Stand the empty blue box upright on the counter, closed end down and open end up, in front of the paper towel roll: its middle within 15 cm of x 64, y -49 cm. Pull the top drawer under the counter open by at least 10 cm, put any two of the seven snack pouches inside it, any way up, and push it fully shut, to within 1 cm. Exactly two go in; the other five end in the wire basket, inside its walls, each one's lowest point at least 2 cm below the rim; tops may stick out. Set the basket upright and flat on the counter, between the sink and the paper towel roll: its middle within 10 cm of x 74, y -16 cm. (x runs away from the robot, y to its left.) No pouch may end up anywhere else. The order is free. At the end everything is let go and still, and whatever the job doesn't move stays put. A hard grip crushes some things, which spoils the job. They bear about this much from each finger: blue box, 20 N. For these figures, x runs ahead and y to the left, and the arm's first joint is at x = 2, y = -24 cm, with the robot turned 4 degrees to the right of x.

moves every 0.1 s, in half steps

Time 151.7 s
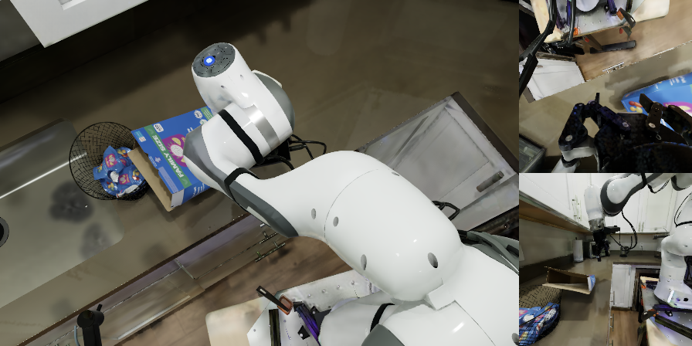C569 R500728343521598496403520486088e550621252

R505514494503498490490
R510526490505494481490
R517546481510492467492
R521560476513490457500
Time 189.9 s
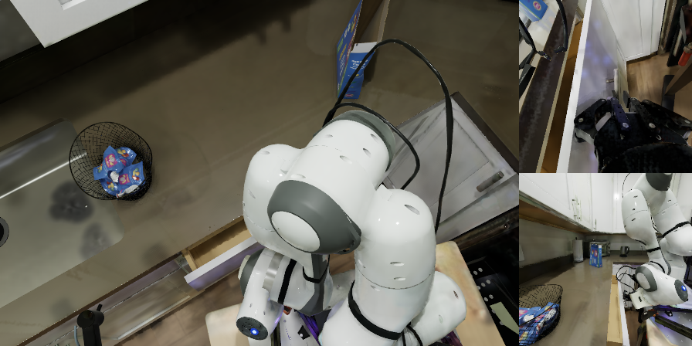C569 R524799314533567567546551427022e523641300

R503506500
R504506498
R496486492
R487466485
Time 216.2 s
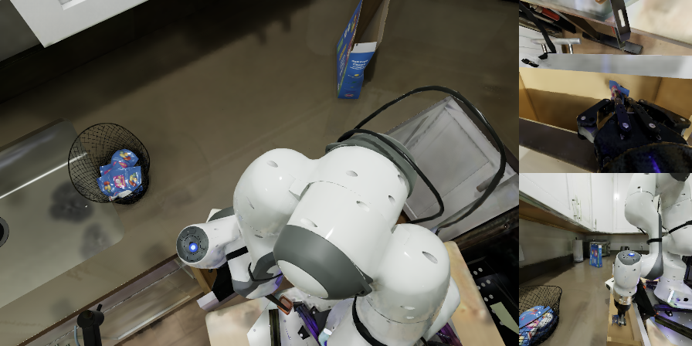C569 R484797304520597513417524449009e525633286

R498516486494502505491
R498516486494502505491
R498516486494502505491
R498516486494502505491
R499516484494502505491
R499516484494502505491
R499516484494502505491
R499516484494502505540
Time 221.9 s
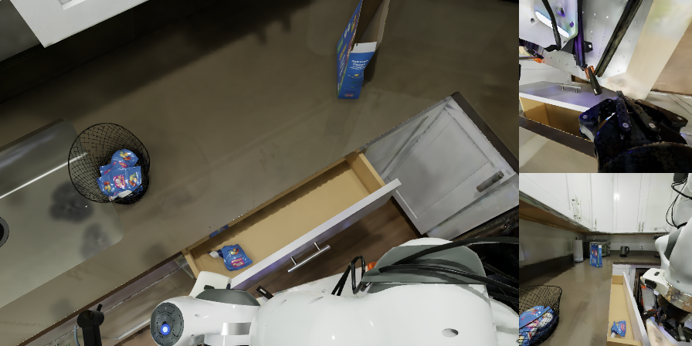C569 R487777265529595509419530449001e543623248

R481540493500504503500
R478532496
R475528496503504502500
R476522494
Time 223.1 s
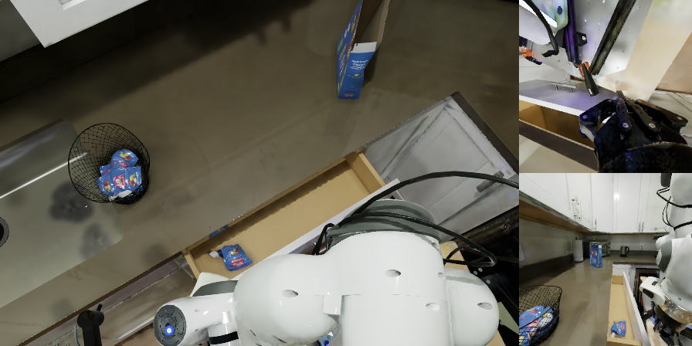C569 R486784267528595512420530449001e534624259

R478508496
R480508497
R482508497
R488506493
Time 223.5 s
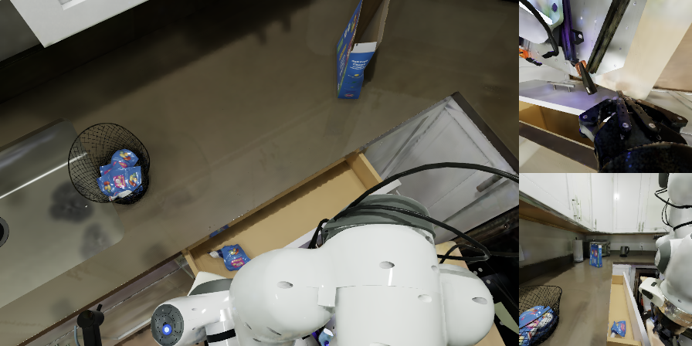C569 R483784267527595512418529450001e532625261

R492504494
R496502495
hold
hold
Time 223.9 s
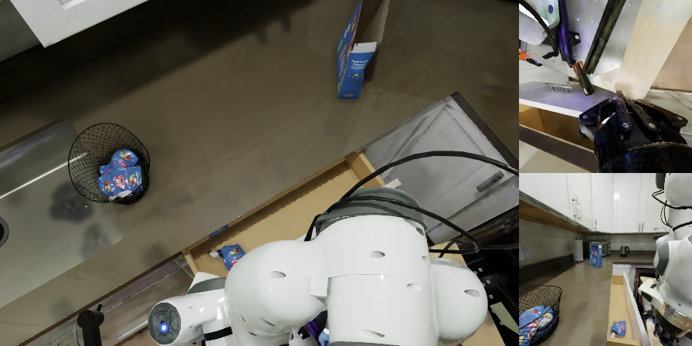C569 R483785266528596510418529451001e531625263

R502496501
R503496502
R503496502
R502496504
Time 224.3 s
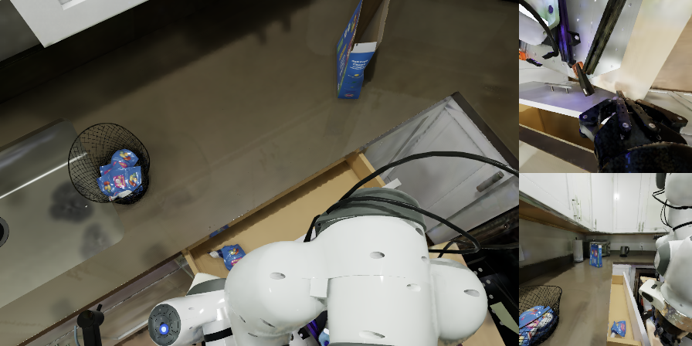C569 R482785266527596511418529451001e531625263

R502496504
R504496505
R502496504
R503496502
R504498501
R507500501
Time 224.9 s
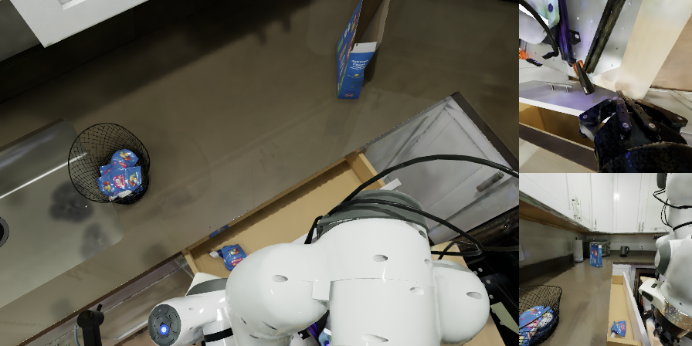C569 R482785266527596511418529451001e531625262

R506500499
hold
hold
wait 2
R487500520508496503500
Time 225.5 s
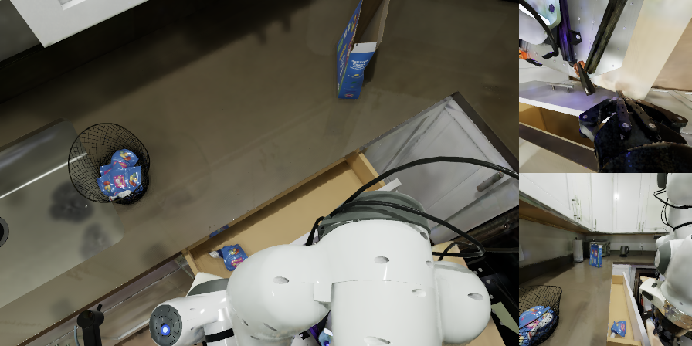C569 R483785266527596512418529451001e532625262

R474502540517494508500
R461502563524490511500
R448504574527490514500
R441506576527490514500
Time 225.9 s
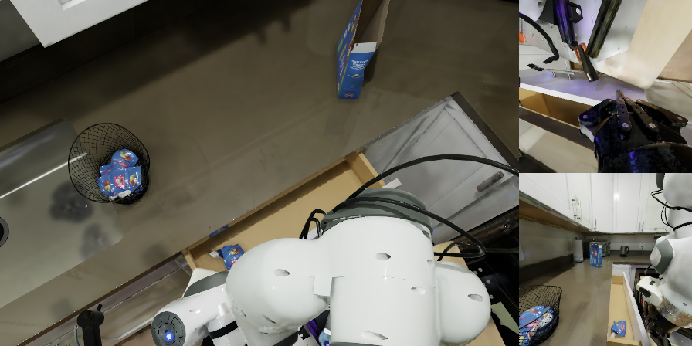C569 R480784275521594526419532450001e531625263

R438510573525492514500
R431510586527492514500
R428510593527492514500
R425508596529492512500
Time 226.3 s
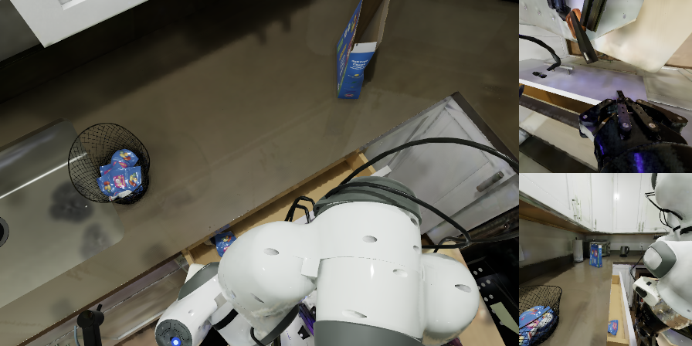C569 R474784286513591539420533450001e528627267

R426508592525492510500
R439508572519496507500
R443506564512498504500
R449506559508498503500
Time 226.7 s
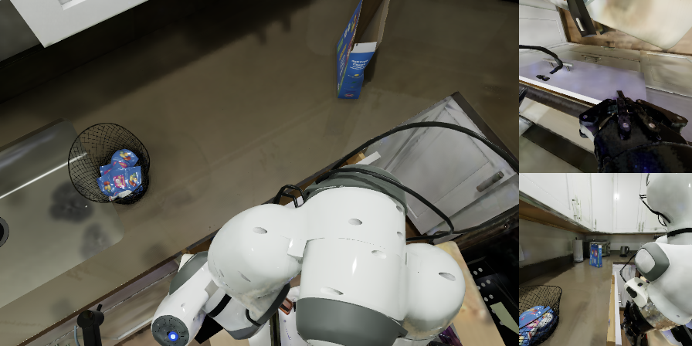C569 R467784295509588546419534451001e525628272

R454508553506498502500
R458508551
R460508548
R465508541
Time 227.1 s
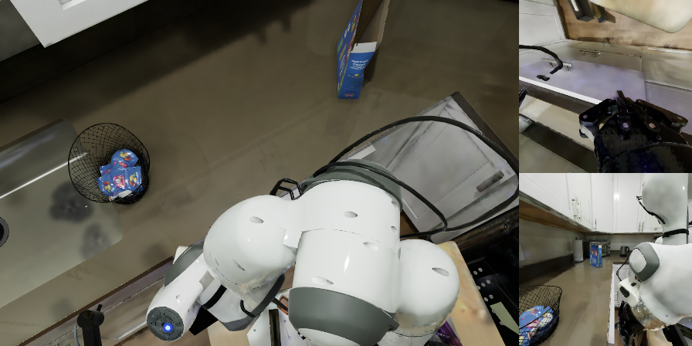C569 R464784299508588547419533452001e524629274

R469508540
R471508538
R473508538
R472508539
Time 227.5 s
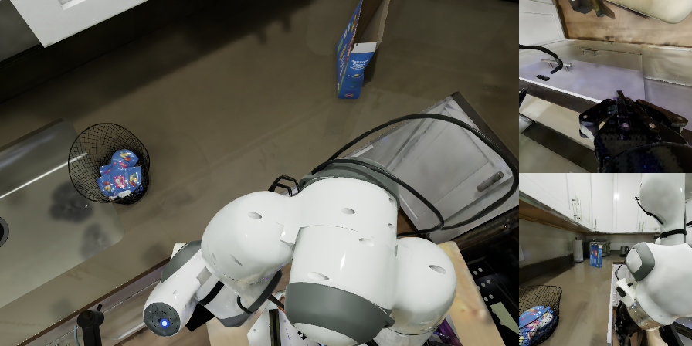C569 R463784301508588548418533453001e523630275

R471510541
R471510541
R473510538
R477510533
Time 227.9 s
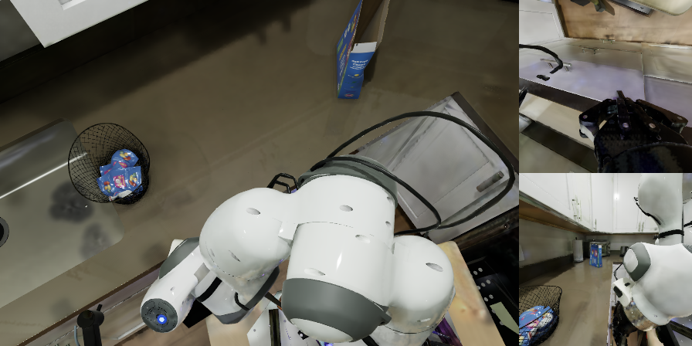C569 R461784303508588548418533453001e523630276

R480510530501496496500
R484510528501496496500
R484510523
R488508519
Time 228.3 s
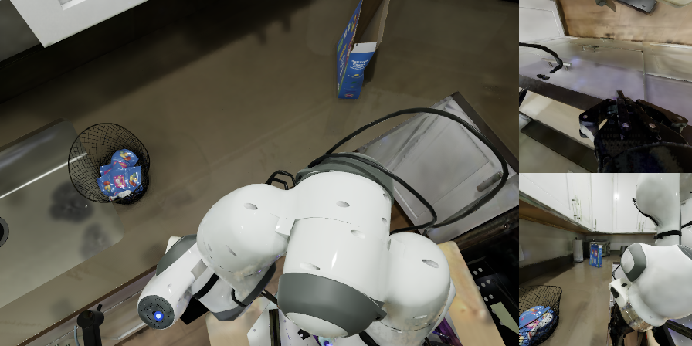C569 R460784304508587548419534452001e522631277

R492508514
R492502514
R492498514
R492494514
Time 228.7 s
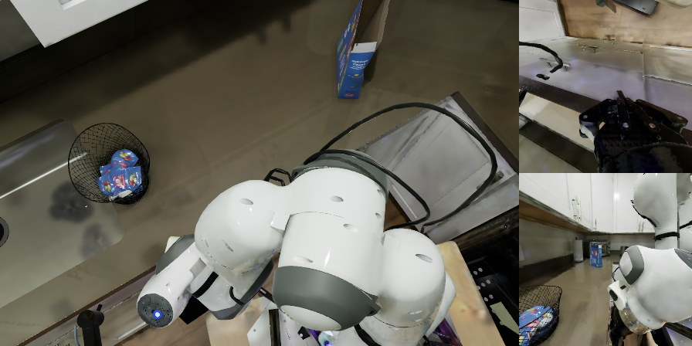C569 R460786304509588547420534451001e521632278

R492494514
R492492514
R506480492
R520470468
R525426458
R532386452
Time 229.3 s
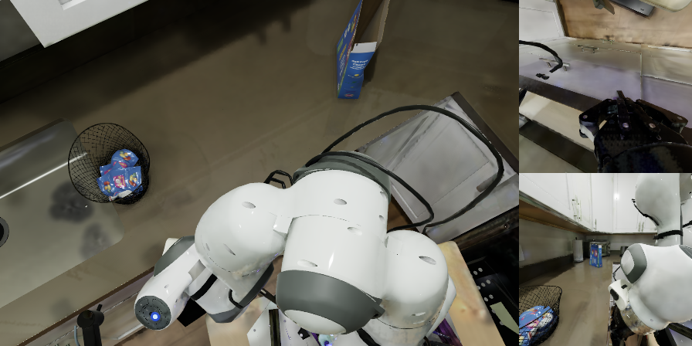C569 R459783302509588546420534451001e523631275

R537348463503498500500
R540324478507494501500
R543364490509494502540
R532388502508482496540
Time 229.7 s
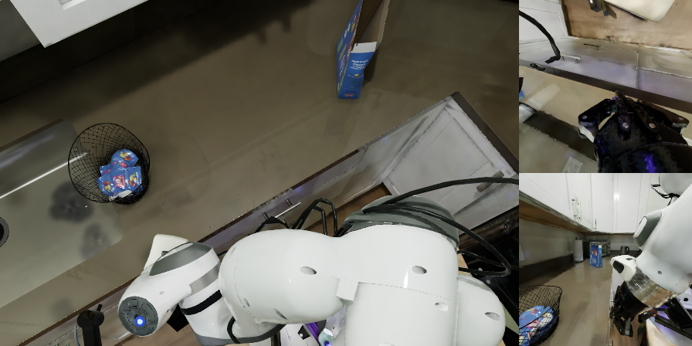C569 R458762300507588547421534448009e537623259

R519412505507470488540
R502430507502460481532
R490438510502456478522
R480444513502454478513
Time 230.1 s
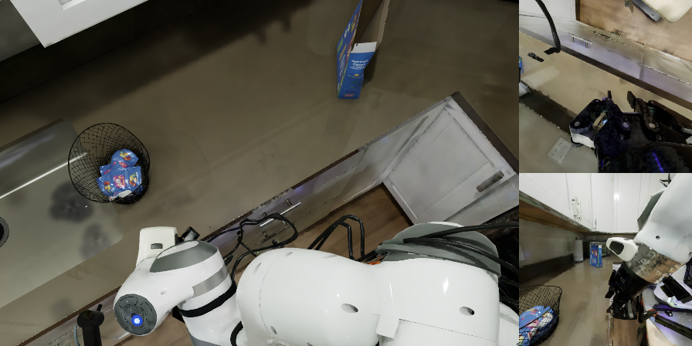C569 R455751304504586550437541434043e544622252

R475446513500454477500
R471448511500454477500
R470448510497452478500
R468448508497452478500
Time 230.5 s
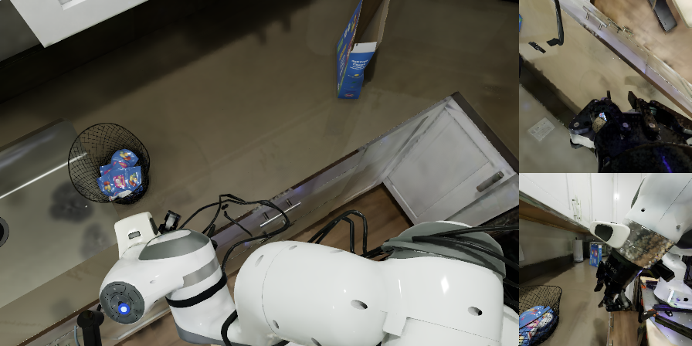C569 R449744309501586552461548422045e545622252

R468448506497452478500
R468450506497452478500
R466450504497452478500
R465452503497452478500
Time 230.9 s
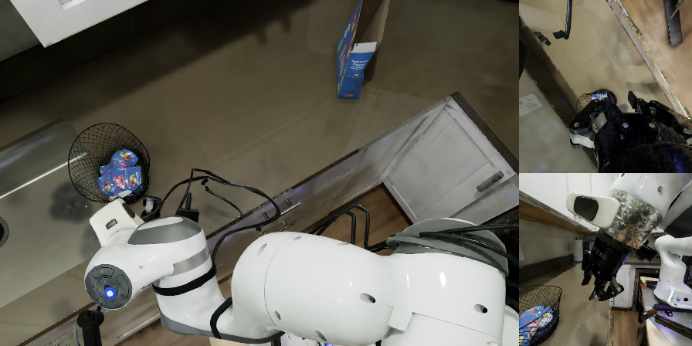C569 R442735314497585552488551415045e545622253

R463452502497452478500
R460456502497452478500
R459458501496452476500
R456460501496452476500
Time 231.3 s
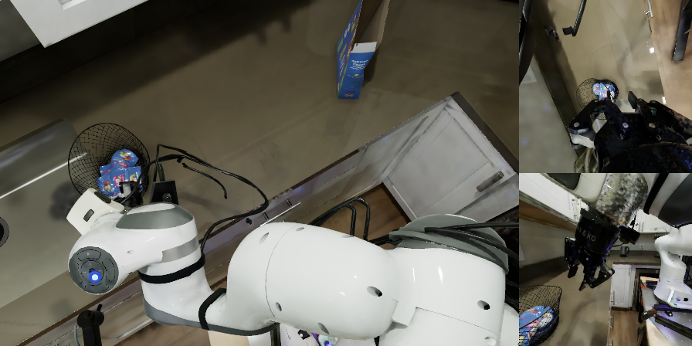C569 R436727318494585552516553416045e545622255

R456460501494452475500
R458470503494452475500
R460482502492454474500
R469512504489456471500
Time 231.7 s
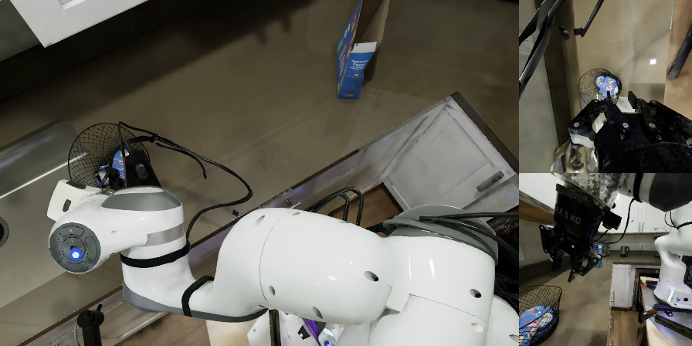C569 R431722323492586551543549424045e542622258

R475536503489458469500
R482538494490470477500
R487544490490478480500
R491540488491482483500
